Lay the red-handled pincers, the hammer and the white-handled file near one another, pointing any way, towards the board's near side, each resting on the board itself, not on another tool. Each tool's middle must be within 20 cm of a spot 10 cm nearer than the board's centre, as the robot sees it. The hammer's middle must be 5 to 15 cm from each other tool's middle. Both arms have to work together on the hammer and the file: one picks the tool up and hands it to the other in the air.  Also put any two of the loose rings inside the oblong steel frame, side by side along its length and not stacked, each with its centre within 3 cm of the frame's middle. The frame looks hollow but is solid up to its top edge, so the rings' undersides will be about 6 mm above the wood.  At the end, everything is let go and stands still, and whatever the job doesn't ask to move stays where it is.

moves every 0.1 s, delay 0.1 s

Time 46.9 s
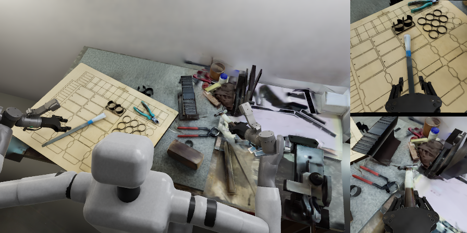C557 R565774416468564570591500542025e578756295 L369777417557575534551500414043e334720314

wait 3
R493495502501498500490e502497502
R474485505503492499490e506491507
R450472507505484498490e510483513
R431463503506478498490e514476517
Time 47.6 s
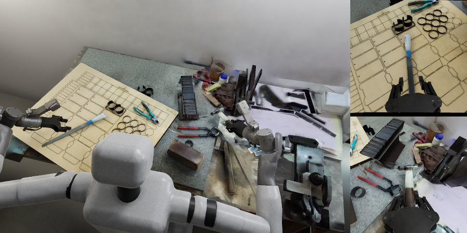C557 R558769417463562569587498548025e579753296 L369777417557575534551500414043e334720314

R421460494506475498490e515469517
R420464482505475498490e515464513
R422472470503475499490e513463508
R439478466501479498490e510463503
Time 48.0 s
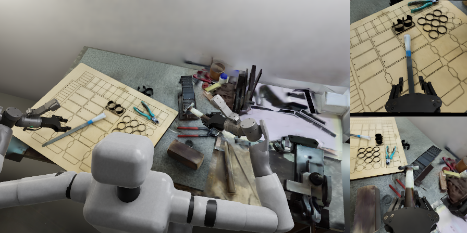C557 R523753411439557555563493577025e585739301 L369777417557575534551500414043e334720314

R450485464499483499490e508466499
R463489466499487501490e505471494
R475494473499492501490e503479492
R487498484499496500490e501487495
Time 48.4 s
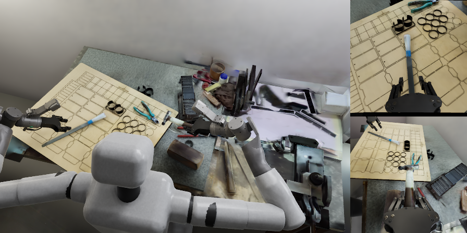C557 R507748399429557542548495588025e588729301 L369777417557575534551500414043e334720314

R495500493e501495499
hold
hold
hold
